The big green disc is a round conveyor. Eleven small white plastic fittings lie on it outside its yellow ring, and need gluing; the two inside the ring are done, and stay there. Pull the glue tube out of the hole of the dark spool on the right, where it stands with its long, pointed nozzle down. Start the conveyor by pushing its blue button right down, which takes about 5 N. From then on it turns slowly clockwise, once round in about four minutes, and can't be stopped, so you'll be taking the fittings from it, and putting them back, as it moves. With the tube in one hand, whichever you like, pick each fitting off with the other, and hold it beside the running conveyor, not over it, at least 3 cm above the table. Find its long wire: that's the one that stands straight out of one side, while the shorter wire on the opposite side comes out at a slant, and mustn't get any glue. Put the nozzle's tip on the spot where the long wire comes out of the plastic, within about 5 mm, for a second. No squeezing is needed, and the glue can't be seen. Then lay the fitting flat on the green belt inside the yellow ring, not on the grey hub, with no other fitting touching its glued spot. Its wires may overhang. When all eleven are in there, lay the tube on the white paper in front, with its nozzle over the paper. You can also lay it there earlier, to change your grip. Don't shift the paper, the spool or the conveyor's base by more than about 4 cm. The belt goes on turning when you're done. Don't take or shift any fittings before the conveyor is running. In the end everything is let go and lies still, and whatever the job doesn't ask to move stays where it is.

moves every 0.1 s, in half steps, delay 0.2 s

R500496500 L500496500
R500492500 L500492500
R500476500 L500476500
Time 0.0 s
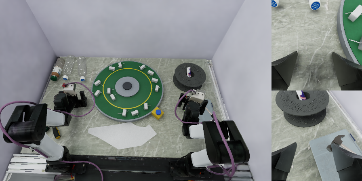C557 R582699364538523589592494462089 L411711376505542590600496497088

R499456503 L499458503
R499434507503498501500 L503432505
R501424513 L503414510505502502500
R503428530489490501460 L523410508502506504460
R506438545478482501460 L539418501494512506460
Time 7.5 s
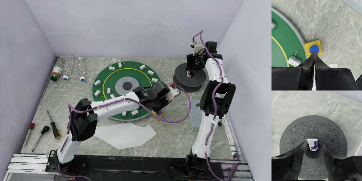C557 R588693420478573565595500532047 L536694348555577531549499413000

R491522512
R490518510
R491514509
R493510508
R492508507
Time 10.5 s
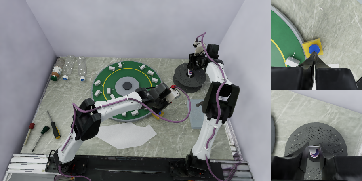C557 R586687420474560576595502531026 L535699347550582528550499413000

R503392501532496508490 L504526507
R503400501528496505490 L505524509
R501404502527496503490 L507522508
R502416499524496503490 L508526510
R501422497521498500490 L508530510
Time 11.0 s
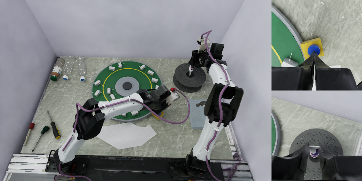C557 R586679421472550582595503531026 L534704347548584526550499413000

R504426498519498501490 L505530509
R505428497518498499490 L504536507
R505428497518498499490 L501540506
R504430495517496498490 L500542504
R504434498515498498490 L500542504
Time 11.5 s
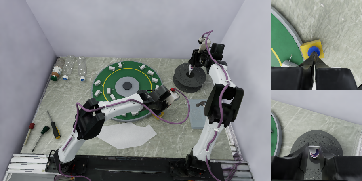C557 R586678421472548583595503531026 L535704348550582527550499413000

R502452499511498499490 L500534504
R499478503506498499490 L497534504
L497534504
R502510504 L496534502
R502510504 L496534502
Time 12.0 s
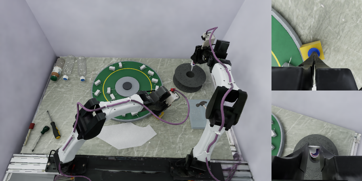C557 R586668421471541586595500532026 L536705348550582528550499413000

R502508504 L495534503
R502508504 L494534501
R502508504 L490534499497500506500
R502508504 L489532497495500507500
R502508504 L487532493495500507500
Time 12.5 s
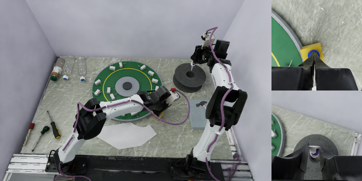C557 R586668421471541586595500532026 L537705349552580529550499413000

R501510502 L486532492496500509500
R501512502 L486532492496500509500
R501514502 L484532493494500510500
R501514502 L483532494494500510500
R500510500 L484532493494500510500
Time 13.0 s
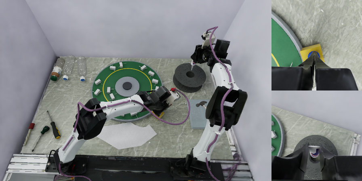C557 R586667421471541587595500532026 L537705349553580529550499413000

L485532490494500510500
L485532490494500510500
L484532493494500510500
L484532493494500510500
L484532493494500510500
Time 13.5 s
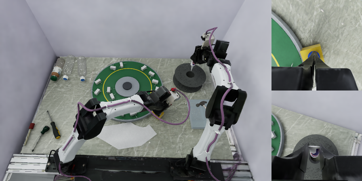C557 R587669421471541586595501532026 L537705349553580529550499413000

L484532491494500510500
L484532491494500510500
R498480496499500503505 L484522491494500510505
R497460495498502505500 L484514491494500510500
R486440487499502510500 L484472491494500510500
R477426479500504516500 L485432490494500510500
R461438462497504520500 L480402493492496511500
R446440448498504522500 L477376495492492507500
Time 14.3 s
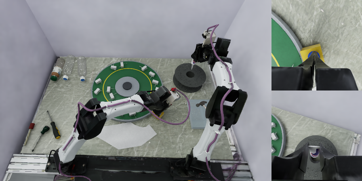C557 R586665422471541586595502531026 L537705349552581528550499413000

R448440451502504517500 L485370502497492499500
R435456444503502519500 L469382515497480495500
R429472446503502519500 L448408526494470497500
R423490440501504522500 L424430540490458499540
R422488440503506521500 L414428554494452497540
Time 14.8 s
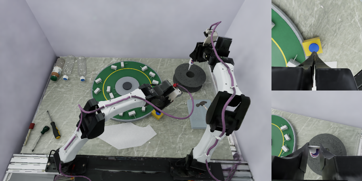C557 R580659414469540586595513529026 L534697347544586524553497415000

R423478444507506521500 L411426558496448493540
R426472445509506520500 L410422552498450492526
R429472446510506522500 L415408549501450490522
R430474447510508522500 L414402552504450491511
R429480446508508523500 L412410555505448493500
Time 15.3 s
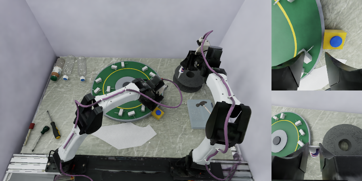C557 R567662403465540585593524526026 L520703354531592524572494431052

R430480447507508521500 L411412554507448492500
R432480446507508521500 L414408552509448491500
R433482445506508524500 L417404553512450489500
R433484445506508524500 L412408555514448492500
R433486445505508525500 L410412556514448492500
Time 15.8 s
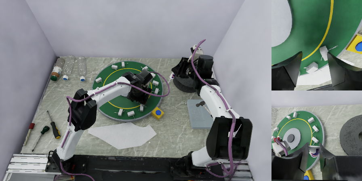C557 R552662391463536586590536524026 L503703363518595526590494458064

R433486445505508525500 L414410554516448491500
R435486444505508525500 L415408556517448493500
R436488446504510523500 L414408554518448492500
R439490447504510523500 L415408556521448493500
R439498447504510523500 L413410553522448495500
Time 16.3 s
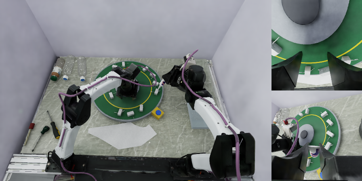C557 R538663379459532585585548523026 L487705371506596528599498487064

R441506446503510526500 L412410555523450496500
R441514446503510526500 L412408555525450495500
R442514448503510526500 L410408556526448497500
R442514449503512526500 L409408555526448497500
R443510451504512528500 L407408556529448498500
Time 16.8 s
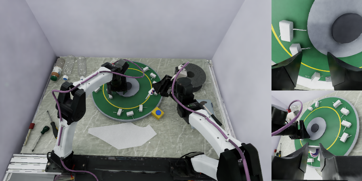C557 R525666367456529585579558521026 L471706380495595529599500516064

R444510453504512528500 L407408556530450500500
R447510454504512528500 L406410557530450500500
R447508454504514528500 L406410557532450500500
R447506454505514529500 L406412557532448500500
R447506454505514529500 L414416554533450502500
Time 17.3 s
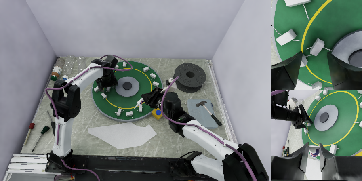C557 R511673355453527584572567519026 L455705388483594531590501544064

R450508455503514530500 L422420552536450503500
R451514456500514530500 L443428545533460502500
R451520456499514528500 L462436539530470501500
R451522456499514528500 L476440531526480502500
R451520456499514528500 L484444525523488501500
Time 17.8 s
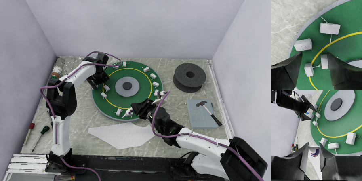C557 R498677343450521584563575518026 L442705393473591532575499566064

R451516456499514530500 L485444522522492502500
R453514455499514530500 L484442520519494501500
R455512456499514530500 L487436521519494501500
R460512460498514529500 L487432523519494501500
R474504473498514526500 L487432521519494501500
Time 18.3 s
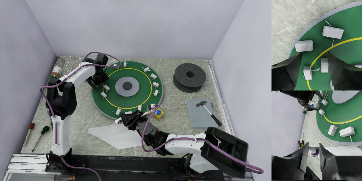C557 R484683332448518584555582516026 L442706394471590532572498569064

R479498479500514525500 L487432521519494501500
R481490486500512525500 L489434522519496501500
R480492484501510522500 L491436521518496499500
R481492486500508521500 L495442516515498498500
R485488490501508518500 L499458510511500499500
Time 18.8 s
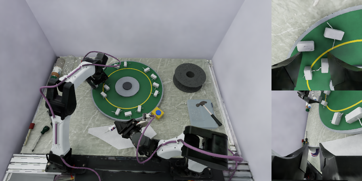C557 R478688326449515585548587513026 L440705395469589533571498570064

R489488492500508516500 L500484500
R490492494500506516500 L502508495
R489496492499506514500 L501520493
R488502491499504514500 L501520493
R491498491499504514500 L501520493
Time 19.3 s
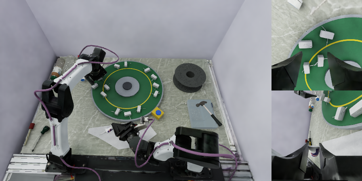C557 R474688323450512585541590512026 L440696398470586541570491571064

R494494494499504514500 L502518495
R497492495500504512500 L502518495
R498490496499504510500 L502518495
R498494496499504507500 L502518495
R501496497500504504500 L502516495
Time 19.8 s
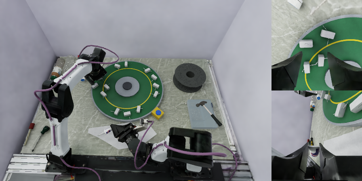C557 R473689322449511585538592511026 L440696398470586541570491571064

L503514496
L502510499
L502508499
L503504501
hold
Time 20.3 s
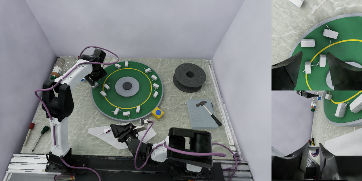C557 R473688322450510586536593511026 L439697397469586540570492571064

hold
hold
hold
hold
hold
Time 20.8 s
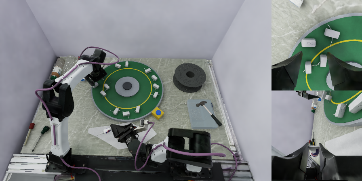C557 R473688322451509587535593510026 L440698397469587539570493571064

L503496501499502498500
L503494501499506498500
L504492498495520498500
L505490497491534500500
L507488496488546500500
L507486496488552500500
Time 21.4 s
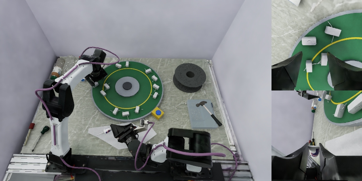C557 R473688322451509587535593510026 L440698396472588539574494567064

L510484497492556498500
L510482497494560497500
L512480498496560497500
L511478496498562496500
L514476497501562497500
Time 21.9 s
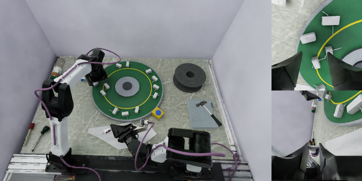C557 R473688322451509587535593510026 L442700394484592536591499542064

L514472497504562495500
L513466499508562493500
L513460499510562492500
L514454504514562492500
L515454503516562491500
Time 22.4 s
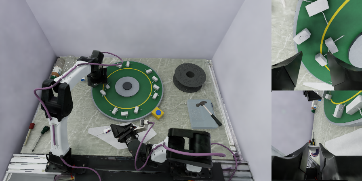C557 R473688322451509587535593510026 L444703391497594533600500507064

L517456502518562492500
L517458502518564492500
L518458504520562491500
L516456505522562490500
L518456504524562489500
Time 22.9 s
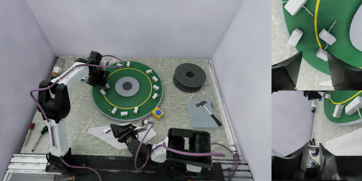C557 R473688322451509587535593510026 L445702389511594532596499471064

L518456504524562489500
L521456505527562487500
L521458505527562487500
L519462506527558487500
L518462508530554488500
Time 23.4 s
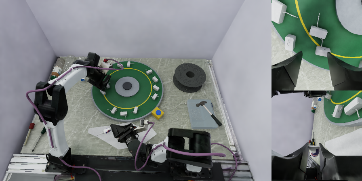C557 R473688322451509587535593510026 L447702387525592530580498440064

L517462511525540488500
L515462510521526488500
L515458515519516489500
L511460512517508489500
L510462510513506491500
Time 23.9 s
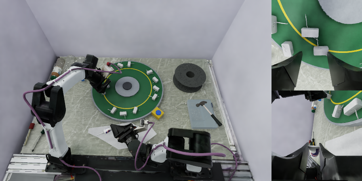C557 R473688322451509587535593510026 L448703387534590528562501422064

L509460509513504491500
L508458510513502491500
L508458510513502491500
L507462508511500491500
L506476506508500493500
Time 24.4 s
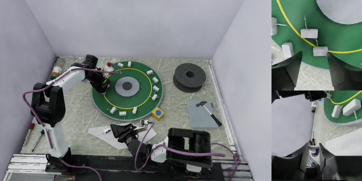C557 R473688322451509587535593510026 L448702387536588530560502420064

L504494503
L502508499
L500512496
L499510498
L499510498
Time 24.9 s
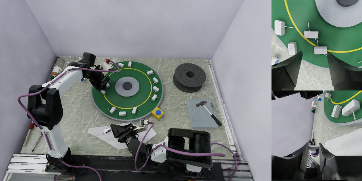C557 R473688322451509587535593510026 L449697388540585534560504420064

L499508498
L499508498
L499508498
L499508498
L499508498
L499508498
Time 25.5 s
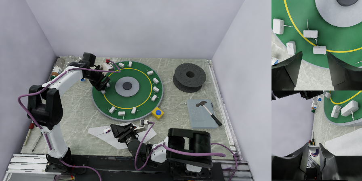C557 R473688322451509587535593510026 L449697388540585534560504420064

L499508498496500500500
L499510498494500501500
L502524495488502502500
L502534492484504504500
L503538494486504503500
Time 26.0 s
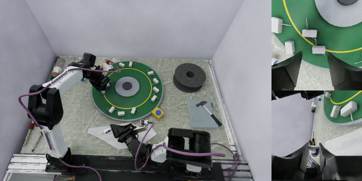C557 R473688322451509587535593510026 L449698388539586533560503420064

L504534495490504503500
L504522500
L505514502
L505512502
L505512504
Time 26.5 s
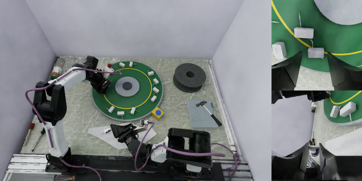C557 R473688322451509587535593510026 L449706386538589525560498420064

L504514503502504499493
L504516503500504500493
L504514503500504500489
L505510504500504500493
L503506505502504499488
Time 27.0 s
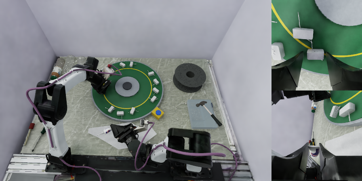C557 R473688322451509587535593510026 L449708387538589526560498420056

L504506503500504500492
L504506503500504500460
L503506501498504501460
L502498499498504501462
L504488498498502501462
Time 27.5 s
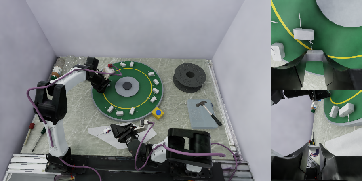C557 R473688322451509587535593510026 L449708388538589527560499420038

L504450498497502499462
L504414498
L501386490
L500378479500498500490
L493410442496496502490
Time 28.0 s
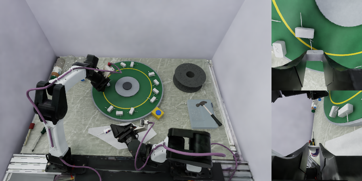C557 R473688322451509587535593510026 L449703389538589526559498420038

L489428417496492502490
L485446403499492503490
L482466398500490504490
L484482404501488506490
L487490411504488507490
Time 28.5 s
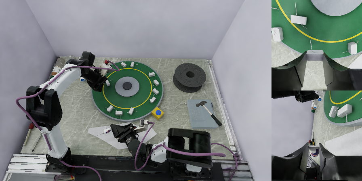C557 R473688322451509587535593510026 L447694381537590524561496421038

L490490419507488505490
L488488424509488504490
L486486425510488506490
L487486427510488506490
L488486424510488506490
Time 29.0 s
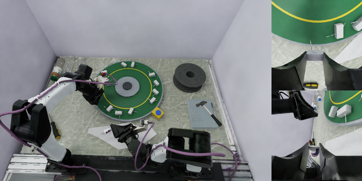C557 R473688322451509587535593510026 L444697358533592520566493425038

L487484423507488505490
L484484422507486505490
L483484420506486506490
L482488414504486507490
L479492409502486508490
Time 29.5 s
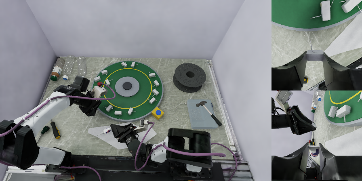C557 R473688322451509587535593510026 L442696342531592523570494428038

L476494406500486509490
L475496404499486510490
L473498405497484511490
L472500404496484509490
L472502404494482510490
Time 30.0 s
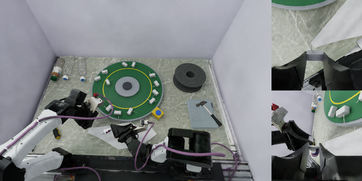C557 R473688322451509587535593510026 L440695326529592526573496432038

L471504411495484512490
L477504433497486511490
L488504449497484511490
L500504463497484511490
L503504476499486510490
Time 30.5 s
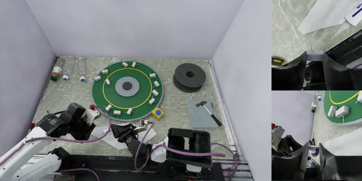C557 R473688322451509587535593510026 L439695310527593525576496435038

L505502488500486509490
L504500500502486508490
L506498503504490507490
L511494508506492503490
L513490511510494501490
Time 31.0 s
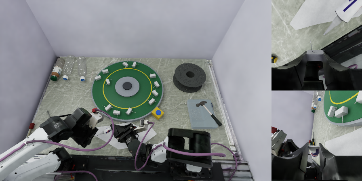C557 R473688322451509587535593510026 L441696305523595522578496438038

L513488516510494501490
L516486516512494500490
L517484518511494499490
L515482519512496498490
L512480521512496498490
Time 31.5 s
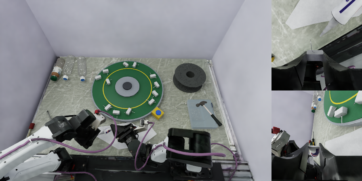C557 R473688322451509587535593510026 L443698304520596520579496439038

L509482520512496498490
L506480519512496498490
L505482518512498498490
L505482518512498498490
L504484516511498499490
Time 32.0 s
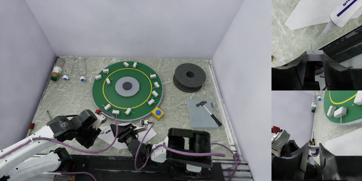C557 R473688322451509587535593510026 L444698304520596521579496439038

L504488511508498498490
L501492506
hold
hold
hold
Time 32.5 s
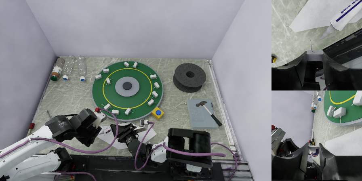C557 R473688322451509587535593510026 L445696307521594526580499440038

hold
hold
hold
hold
hold
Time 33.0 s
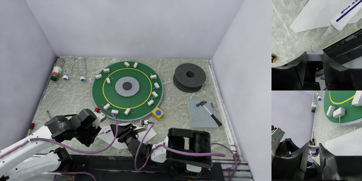C557 R473688322451509587535593510026 L445695307521594526580499440038

hold
L502502499
L504502500
L511504503
L520506507
L526508511
L527508512
